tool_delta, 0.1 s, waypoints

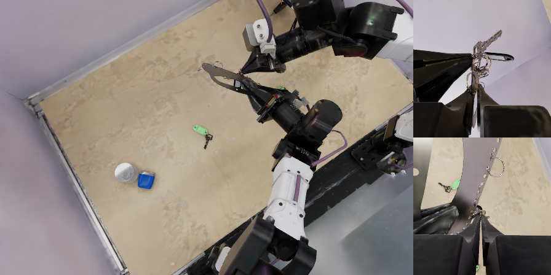R 93 552 306, -84 54 -10, -23 -17 96, 2. L 97 552 267, -60 14 79, -47 74 -48, 5. Camera 809, 0 97 24, 100 0 0

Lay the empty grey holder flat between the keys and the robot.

R484504498504462501498 L504504506498514503495
